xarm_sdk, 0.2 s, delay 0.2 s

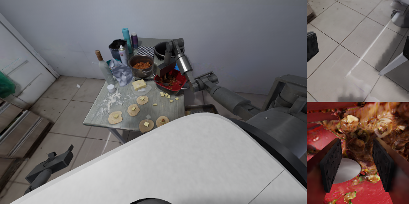R 653 -459 60, 13 -8 -99, 15 -98 10, 33. L 436 431 -24, 76 0 -65, 0 -100 0, 94. Base. Head -27 55. Camera 55 -30 715, 51 -26 -82, -46 -89 0
right.set_servo_cartesian([652.8, -458.7, 60.4, 174.2, -6.5, 9.4])
right.set_gripper_position(301)
left.set_servo_cartesian([436.5, 430.9, -23.6, 179.7, -49.3, 0.1])
left.set_gripper_position(847)
base.move(0.0, 0.0, 0.0)
head.move(-27.4, 54.8)

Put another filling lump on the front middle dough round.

right.set_servo_cartesian([654.0, -460.7, 42.2, 174.7, -6.3, 9.3])
right.set_gripper_position(303)
